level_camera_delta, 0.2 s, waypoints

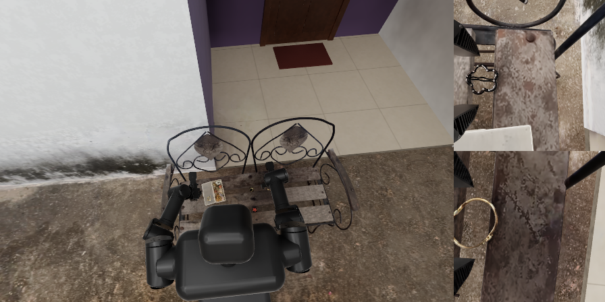R 267 1458 463, -3 99 12, 98 0 22, 80. L -256 1441 395, -18 97 16, 98 16 11, 60. Camera 1477, -2 89 45, 100 2 0

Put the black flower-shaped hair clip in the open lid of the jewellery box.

R500500500500500500501 L497516503501501497501
